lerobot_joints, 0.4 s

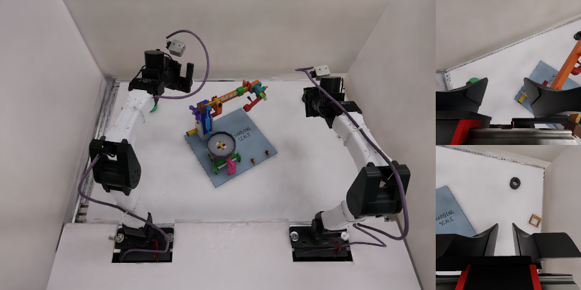R joints 3 87 74 -27 7 -8, 422 -309 199, 76 -8 -65, 5 -98 18, 33. L joints -10 105 98 -22 10 7, 522 185 256, 82 -32 -48, -38 -92 -3, 92. Camera -169 41 950, 50 1 -87, -1 -100 -1
{"right_j1.pos": 2.8, "right_j2.pos": 86.8, "right_j3.pos": 74.1, "right_j4.pos": -27.4, "right_j5.pos": 7.3, "right_j6.pos": -7.8, "right_grip.pos": 35, "left_j1.pos": -10.4, "left_j2.pos": 104.8, "left_j3.pos": 98.1, "left_j4.pos": -21.9, "left_j5.pos": 10.0, "left_j6.pos": 7.2, "left_grip.pos": 97}

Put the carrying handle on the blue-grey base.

{"right_j1.pos": -5.5, "right_j2.pos": 91.2, "right_j3.pos": 73.5, "right_j4.pos": -29.9, "right_j5.pos": 3.2, "right_j6.pos": -4.3, "right_grip.pos": 36, "left_j1.pos": -5.7, "left_j2.pos": 103.3, "left_j3.pos": 90.1, "left_j4.pos": -15.2, "left_j5.pos": 7.8, "left_j6.pos": 5.3, "left_grip.pos": 99}
